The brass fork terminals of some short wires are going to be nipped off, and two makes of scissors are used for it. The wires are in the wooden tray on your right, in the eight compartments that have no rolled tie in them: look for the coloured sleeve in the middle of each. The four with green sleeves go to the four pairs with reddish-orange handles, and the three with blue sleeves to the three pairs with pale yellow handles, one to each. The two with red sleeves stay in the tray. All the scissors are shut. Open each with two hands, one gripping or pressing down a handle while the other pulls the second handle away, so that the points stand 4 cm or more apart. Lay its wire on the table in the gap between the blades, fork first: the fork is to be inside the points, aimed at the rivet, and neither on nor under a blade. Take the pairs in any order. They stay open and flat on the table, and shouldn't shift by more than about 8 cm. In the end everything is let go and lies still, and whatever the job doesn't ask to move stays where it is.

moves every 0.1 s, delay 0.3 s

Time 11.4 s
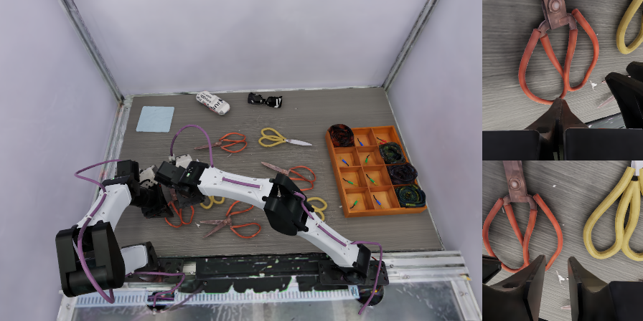C559 R451725348476591534593511535022 L436727339538589523588457521000

L499499502
R498511500 L497507505502500501500
R495521502501501500500 L495516508504499501500
R497528501 L496523506503499501500
R500534500500500498500 L498528501502500500500
R503530499 L500523498
R501520501 L500516499501501500500
R500511501 L499509502
R500507501 L499506502
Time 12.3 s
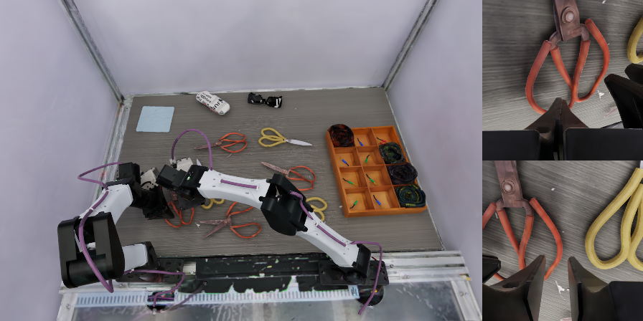C559 R450731348477591534593511535022 L435733339538590523588457522000

R500505500 L500505499
R502506500 L500504499
R503506500 L500504498
R503506500 L500503498
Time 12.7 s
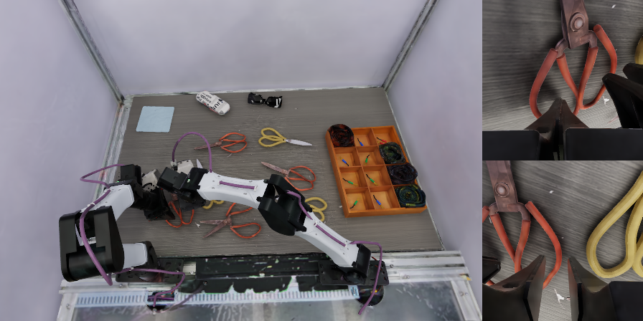C559 R450733348476591535593511535022 L435735340538590523588457522000

R503505499 L500502498
R501503500
R501503500
R501502501
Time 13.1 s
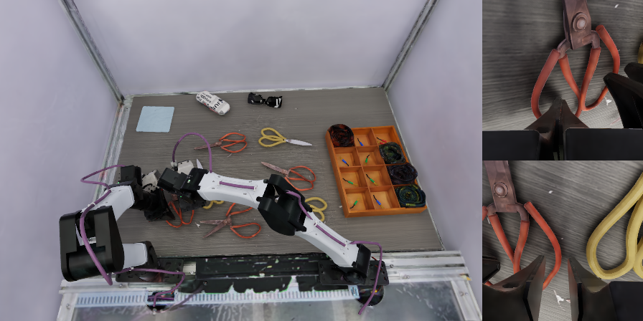C559 R450734348476591534593511535022 L435736339538589524588457521000

hold
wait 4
R501501501500501500478
R501502501500501500478 L500499498501500500500
R501502500500500500486 L499500494500501500500
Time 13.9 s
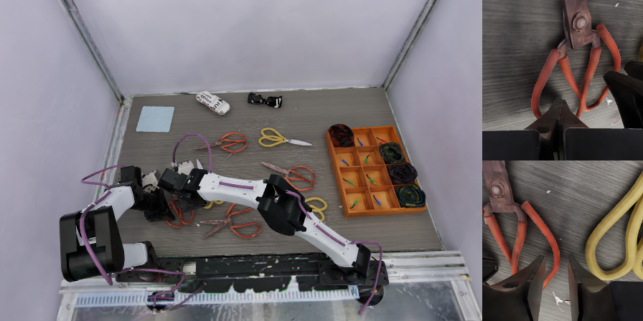C559 R450735348477591535593511535022 L435736339538589524588457521000

R501501498 L499500490499501499500
R500494498 L496500491499502499500
R500487499 L494500491498504499500
R500487499500501501496 L483500497498503499500
